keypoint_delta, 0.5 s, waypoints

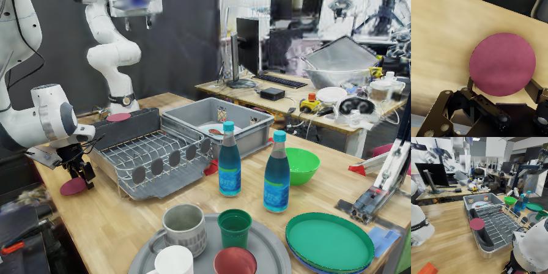R -442 509 769, 2 100 8, -82 -3 57, 83. Camera 515, -2 42 91, 100 6 0

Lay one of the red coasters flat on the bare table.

R500499500505500497496500503
